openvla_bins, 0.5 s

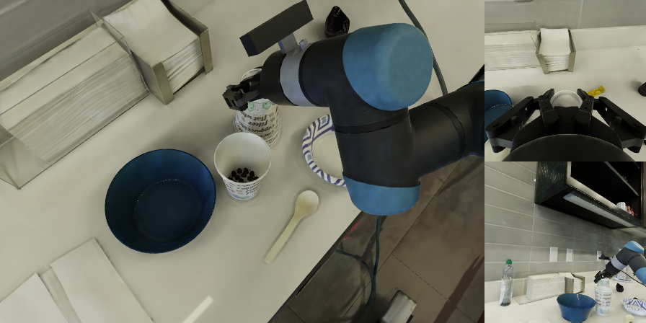R 8 -133 543, -45 -16 88, 77 -58 28, 53. Camera 548, -2 -45 -89

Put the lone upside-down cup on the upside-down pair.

128 128 128 128 128 128 159
